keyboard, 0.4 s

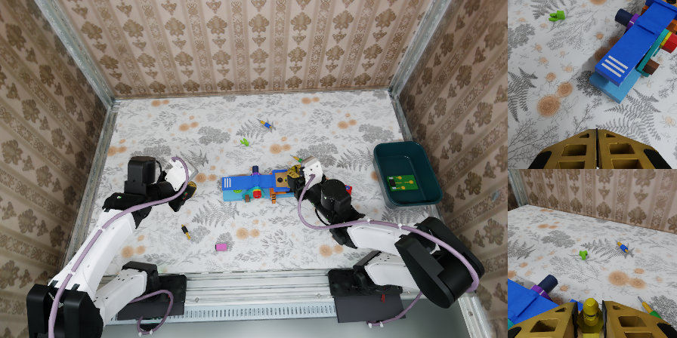R 99 788 441, -52 20 83, 85 1 53, 18. L -199 789 393, 54 67 51, 69 0 -73, 0. Camera 939, -2 87 49, 100 2 0

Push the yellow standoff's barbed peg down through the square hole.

R> a6 f31 w2 k2 q1 l1 x14
